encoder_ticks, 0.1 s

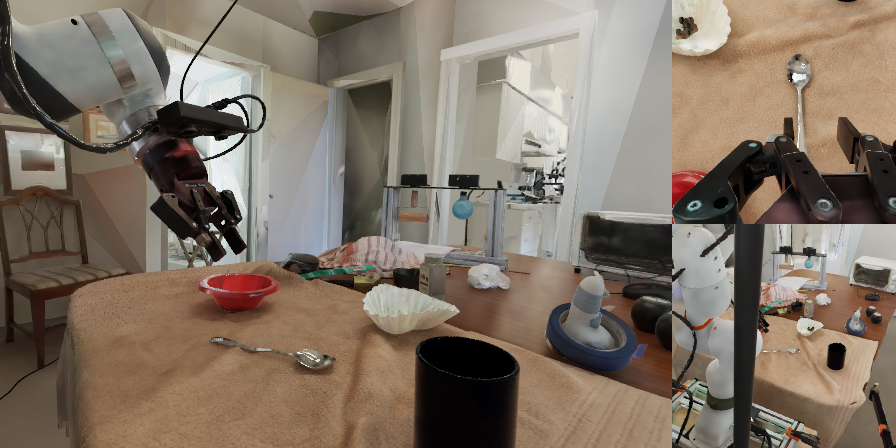R joints 10 -8 18 -155 -55 133 -44, 398 78 152, 32 -53 -79, -89 -45 -7, 41. Camera 181 -386 239, 67 74 -9, 74 -67 4
2162,1953,2254,284,1423,3564,1549,41

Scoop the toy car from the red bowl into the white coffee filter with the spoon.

2162,1956,2254,290,1424,3561,1548,40
